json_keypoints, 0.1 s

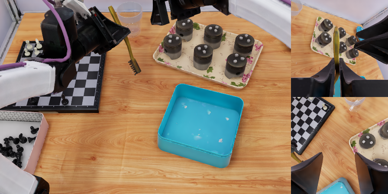R 451 31 221, 58 60 -55, 62 -76 -18, 60. L 402 131 213, 86 -49 -14, -29 -70 65, 7. Camera -245 9 765, 62 8 -78, 6 -100 -5
{"right": {"points": [381.7, -41.9, 286.8, 426.0, 61.1, 228.2, 476.1, 0.1, 213.8]}, "left": {"points": [299.2, 189.6, 229.9, 398.5, 121.5, 221.8, 406.3, 140.3, 204.3]}}

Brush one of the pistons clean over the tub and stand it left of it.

{"right": {"points": [448.0, -44.5, 249.1, 478.6, 54.1, 171.9, 543.7, -14.3, 168.1]}, "left": {"points": [320.0, 217.6, 229.2, 429.5, 167.5, 230.0, 432.2, 177.0, 212.6]}}
